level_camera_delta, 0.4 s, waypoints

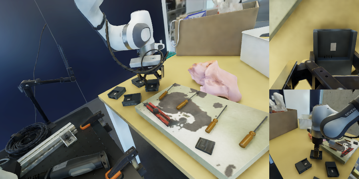R 20 344 622, 1 100 -1, -97 1 26, 66. Camera 377, -11 49 86, 97 22 0

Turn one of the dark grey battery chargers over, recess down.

R501511502501497501460
